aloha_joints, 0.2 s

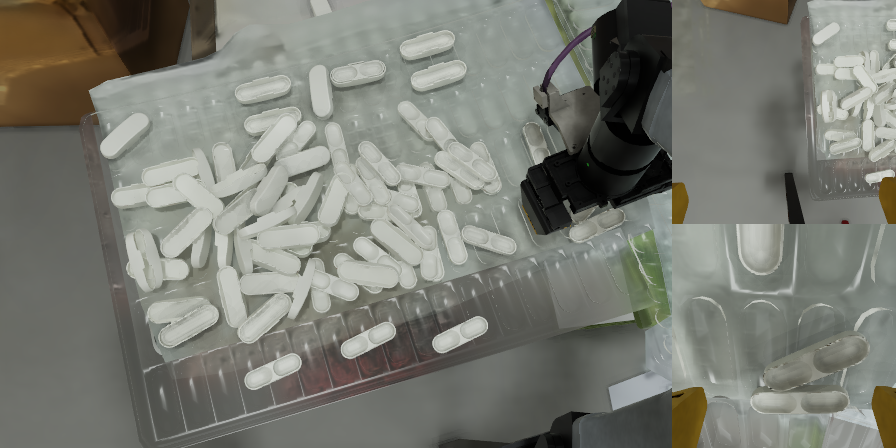R joints -21 97 61 -55 8 -25, 252 -331 128, -8 -12 -99, 7 -99 11, 83. L joints 12 76 97 -84 7 12, 271 246 385, 46 -2 -89, -3 -100 1, 93. Camera 104 -12 783, 29 -8 -96, -27 -96 0
[0.204, 1.330, 1.693, -1.467, 0.115, 0.201, 1.00, -0.363, 1.694, 1.063, -0.966, 0.141, -0.432, 0.89]

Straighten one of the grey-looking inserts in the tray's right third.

[0.204, 1.330, 1.693, -1.467, 0.115, 0.201, 1.00, -0.404, 1.613, 1.002, -0.949, 0.156, -0.518, 0.90]
